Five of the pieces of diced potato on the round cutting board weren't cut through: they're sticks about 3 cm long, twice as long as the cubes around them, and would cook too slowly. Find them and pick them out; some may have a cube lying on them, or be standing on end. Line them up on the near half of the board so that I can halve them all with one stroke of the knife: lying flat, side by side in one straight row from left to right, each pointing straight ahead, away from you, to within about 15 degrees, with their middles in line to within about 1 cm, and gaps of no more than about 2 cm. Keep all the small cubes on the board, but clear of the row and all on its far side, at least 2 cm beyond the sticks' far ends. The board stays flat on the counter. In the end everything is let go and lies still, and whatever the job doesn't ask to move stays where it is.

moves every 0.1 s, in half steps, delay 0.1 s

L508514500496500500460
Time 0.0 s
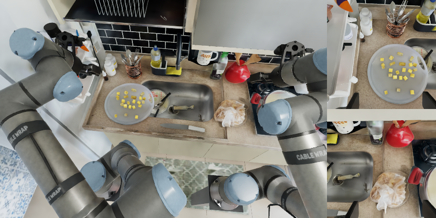C559 R600635366503587550600501491088 L421639381507588547600496493088

L518530499494500500460
L540568500486500501460
L558602501478498503490
L574638500472498504460
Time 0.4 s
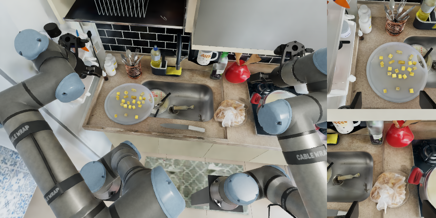C559 R600635366503587550600501491088 L423644380507590544600496493064

L586664499468498504466
L592686499466498506482
L596702497466498506482
L596712497466498506485
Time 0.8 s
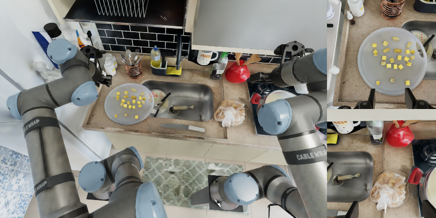C559 R600635366503587550600501491088 L434664381505595531600497494037

L598720496466498506493
L598722494466500506500
L598724494466500506500
L596718495466500506500
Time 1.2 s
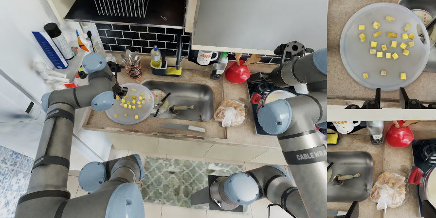C559 R600635366503587550600501491088 L445690381503598518600498495030

L596712493466498506500
L582696493470498504500
L568684494476498503500
L546650495482498503500
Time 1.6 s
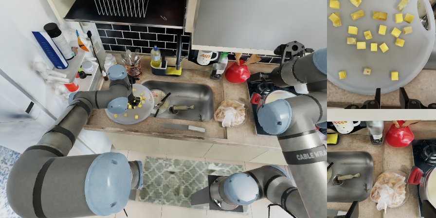C559 R600635366503587550600501491088 L456715381501600504600499496030

L528620494490500503500
L514580495494500500500
L508548498
L504526498
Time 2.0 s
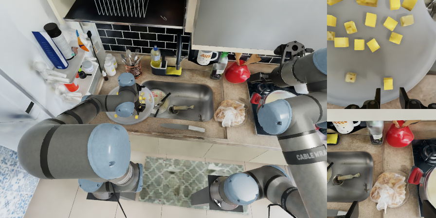C559 R600635366503587550600501491088 L459728380500600500600500496030

L502512500
L502506500
hold
hold
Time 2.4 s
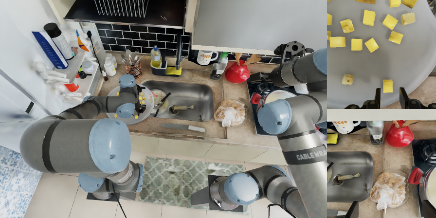C559 R600635366503587550600501491088 L459730380500600500600500496030

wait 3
L498514498
L496528496
L496538498
L496544498
L496540500
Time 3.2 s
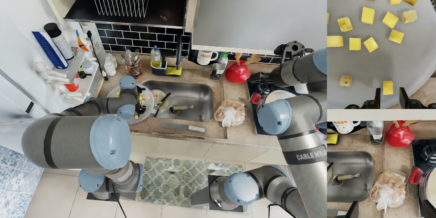C559 R600635366503587550600501491088 L459733380501600500600499496030

L498534500
L498524500
L498516500
L498508500500498500471
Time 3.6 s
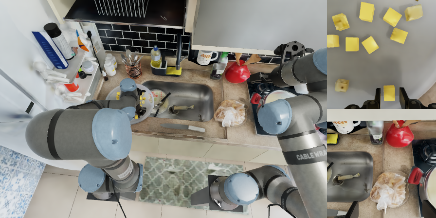C559 R600635366503587550600501491088 L459737380501600500600499496030

L498502500500498500471
L498500500500498500471
hold
L500498500500500500478
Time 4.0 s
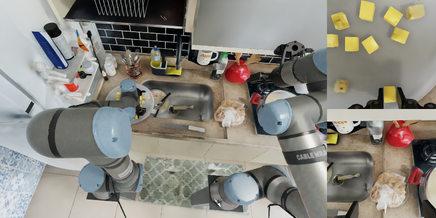C559 R600635366503587550600501491088 L459738380501600500600499497013

L500498500500500500488
L500498500500500500488
L504484506500500500488
L509468512
L534454540
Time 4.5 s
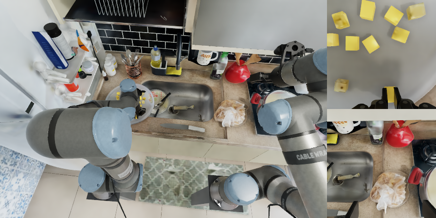C559 R600635366503587550600501491088 L459737380501600500600499497013

L558446567
L577470588
L588500599
L575522582
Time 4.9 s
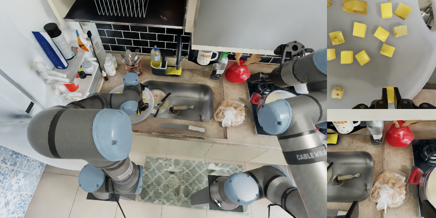C559 R600635366503587550600501491088 L466732388501600500600499497013

L556536561
L536536538
L521530523
L511522511
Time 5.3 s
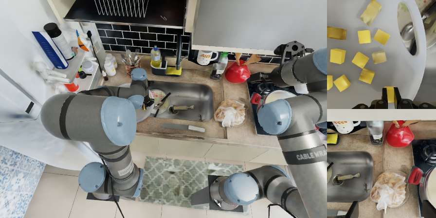C559 R600635366503587550600501491088 L472736395500600500600500497013

L506514508
L504508504
L502504502
hold
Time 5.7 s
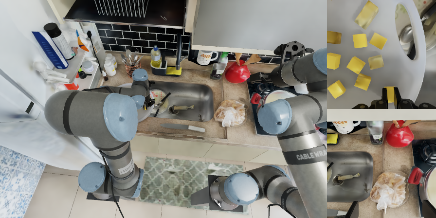C559 R600635366503587550600501491088 L473737395500600500600500497013

hold
hold
L502500502500500500514
L502500500500500500513
L502500500500500500513
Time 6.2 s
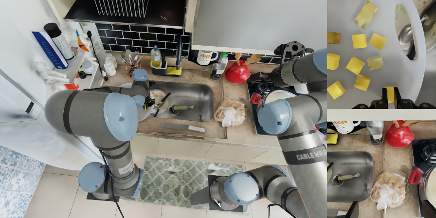C559 R600635366503587550600501491088 L473737395500600500600499497013

L500498500500500500513
L498484508500504500513
L497470514500510500500
L489448553500536500500
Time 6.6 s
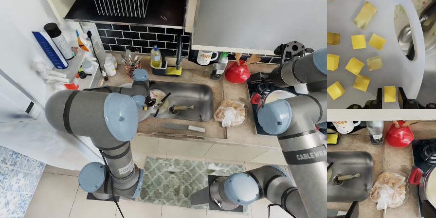C559 R600635366503587550600501491088 L473737396500600500600500496026

L479428591500560500500
L471440632500586500500
L465456660500606500500
L466482650500598502500
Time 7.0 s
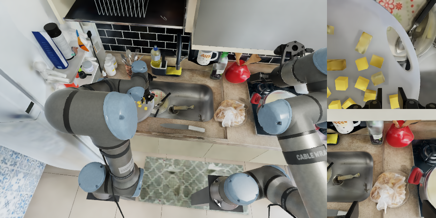C559 R600635366503587550600501491088 L471729408501600500595499470026

L469502632500586502500
L477508589500560500500
L485510555500536500500
L490506529500520500500
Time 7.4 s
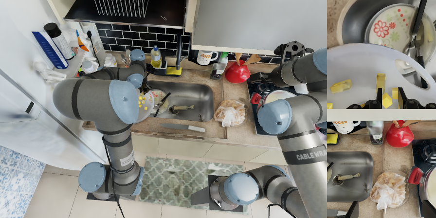C559 R600635366503587550600501491088 L468729422500600500580500440026

L495504514500510500500
L496502506
L498502502
hold
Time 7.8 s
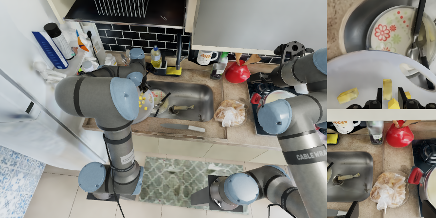C559 R600635366503587550600501491088 L467730424500600500577500437026

hold
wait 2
L498514500
L498528500
L498538500
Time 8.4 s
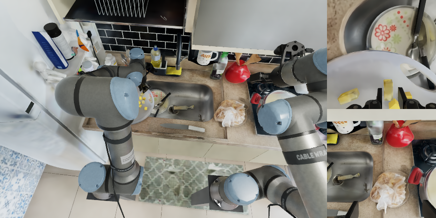C559 R600635366503587550600501491088 L467730424500600500577500437026

L500546500
L500540498
L500536498
L500524498
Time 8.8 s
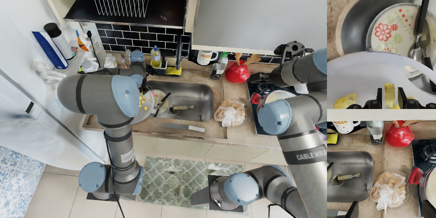C559 R600635366503587550600501491088 L467735424500600500577500437026

L500516498
L500508500500498500475
L500504500500498500475
L500502500500498500475
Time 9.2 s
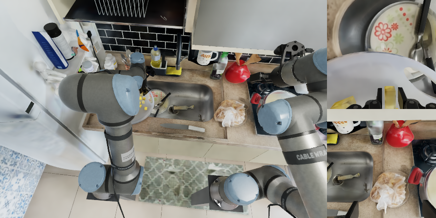C559 R600635366503587550600501491088 L467737424500600500578500437026

hold
L500500498500500500483
L500500498500500500488
L500500498500500500488
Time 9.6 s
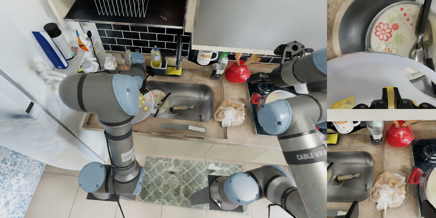C559 R600635366503587550600501491088 L467737424500600500578500437012

L500484498500500500488
L500468498
L500454500
L500442502
L500452494500498500490
L497464484500494500490
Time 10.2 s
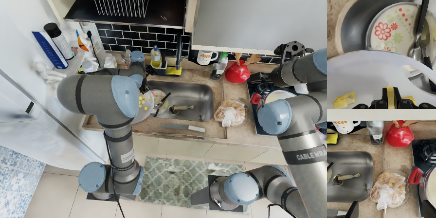C559 R600635366503587550600501491088 L467732424500600500578500437012

L489478445500476500490
L481486405500460500490
L474492363500442500490
L469494338502430500490
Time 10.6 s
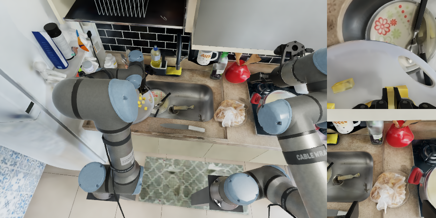C559 R600635366503587550600501491088 L465730416500600499584500447012

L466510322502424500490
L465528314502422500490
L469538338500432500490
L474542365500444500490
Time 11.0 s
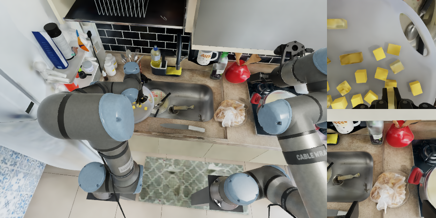C559 R600635366503587550600501491088 L461732395500600500597500475012

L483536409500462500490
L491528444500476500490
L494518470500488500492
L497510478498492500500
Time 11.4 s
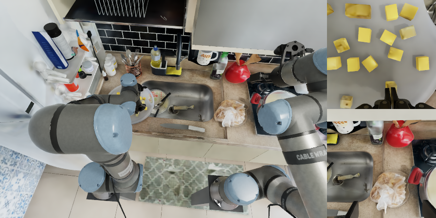C559 R600635366503587550600501491088 L459735386500600501599500489001

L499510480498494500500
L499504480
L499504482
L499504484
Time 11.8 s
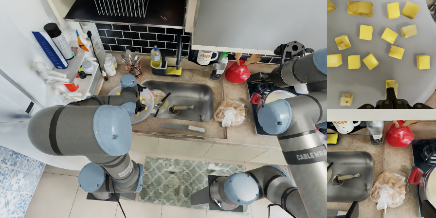C559 R600635366503587550600501491088 L459735385500600501600500491001

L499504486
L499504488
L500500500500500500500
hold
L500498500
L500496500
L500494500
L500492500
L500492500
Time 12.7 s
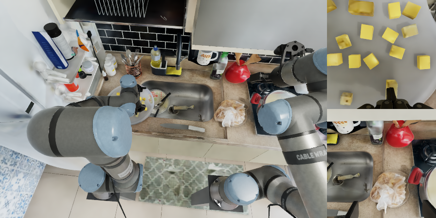C559 R600635366503587550600501491088 L459734384500600501600500492001

L500494502
L500484502500500500525
L500476502500500500525
L500466502500500500525
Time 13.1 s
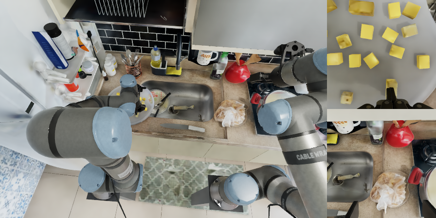C559 R600635366503587550600501491088 L459733384500600501600500492001

L500458502500500500525
L500460502500500500518
L500464502
L500474502
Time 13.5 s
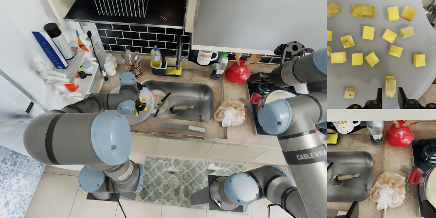C559 R600635366503587550600501491088 L459729384500600501600500492026

L500482502
L500490502
L500494502
L500496502
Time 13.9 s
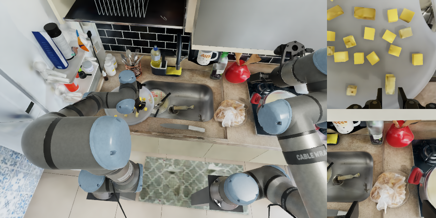C559 R600635366503587550600501491088 L459727384500600500600500492026

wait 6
L502518498500504500500
L506536498498508500500
L506550498498506500500
L506560496
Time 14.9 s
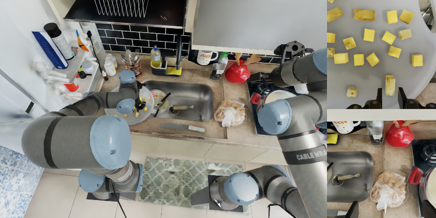C559 R600635366503587550600501491088 L459729385500600501600500491026

L504554496
L502546496
L500532496
L500522498
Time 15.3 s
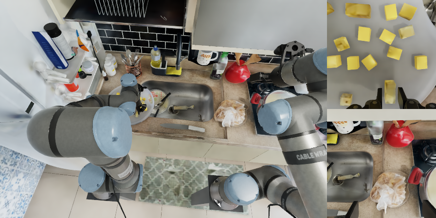C559 R600635366503587550600501491088 L460735385500600500599500490026

L500512498500502500475
L500506498500502500475
L500504498500500500475
L500504498
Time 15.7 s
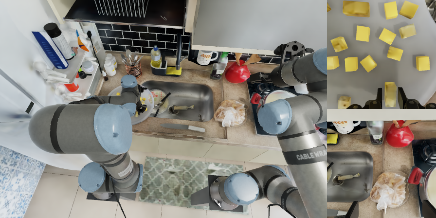C559 R600635366503587550600501491088 L460736385500600500599500489019

L500502498500500500482
L500502498500500500489
L500502498500500500489
L500502498500500500489
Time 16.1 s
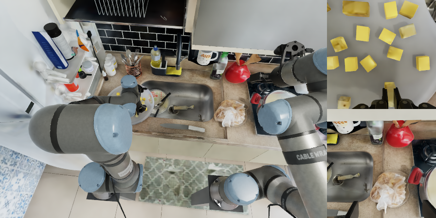C559 R600635366503587550600501491088 L460736385500600501599500489012

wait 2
L500492496
L500484492
L497482484498496500490
L495484476
L495496476500494500490
L495506478
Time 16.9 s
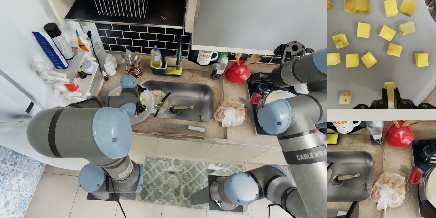C559 R600635366503587550600501491088 L459734383500600500600500490012

L497510484
L498512492
L500508496
L500506498
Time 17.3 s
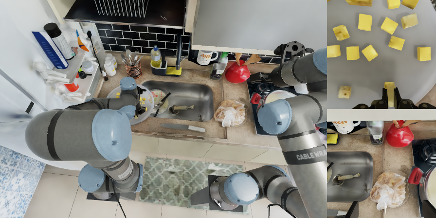C559 R600635366503587550600501491088 L459735381500600501600500491012

L500504498
hold
hold
hold
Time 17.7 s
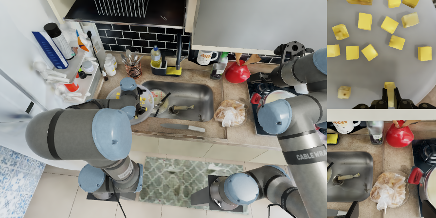C559 R600635366503587550600501491088 L459736381500600501600500492012

L500500500498498500518
L500502500498498500518
L500500500498500500518
L500500500500500500518
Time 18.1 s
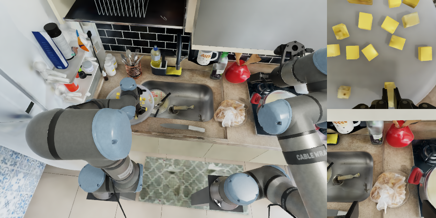C559 R600635366503587550600501491088 L459736381500600500600500492012

L500484500500500500517
L500468502
L488454503500504500500
L478446503
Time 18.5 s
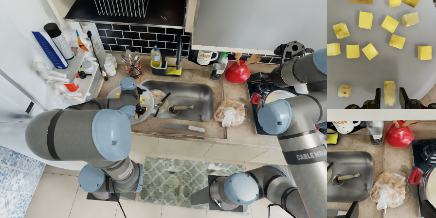C559 R600635366503587550600501491088 L459734381500600500600500492030

L438456507500514500500
L402468512500522500500
L395482514502526500500
L399494512502524500500
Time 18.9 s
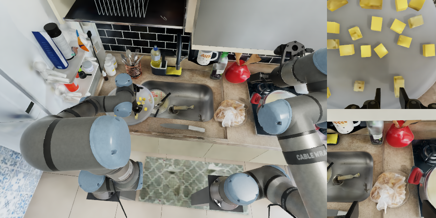C559 R600635366503587550600501491088 L451729382500600500599500486030

L426500506500518500500
L452502505500512500500
L474500503500506500500
L488500501
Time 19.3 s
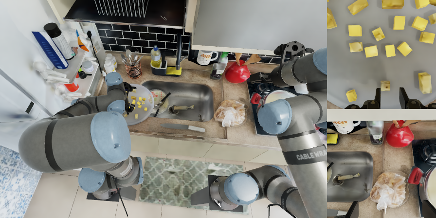C559 R600635366503587550600501491088 L443729383500600500598500479030

L494500500
hold
hold
hold
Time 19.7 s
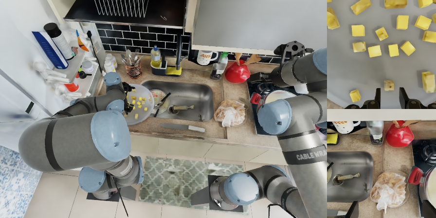C559 R600635366503587550600501491088 L442729383500600500598500479030

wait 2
L502514500
L502528500
L502538500
L502546500
L502542500
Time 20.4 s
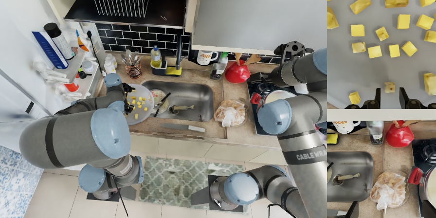C559 R600635366503587550600501491088 L442732383500600500598500479030

L500536500
L500526500
L500516498
L500508498500500500471
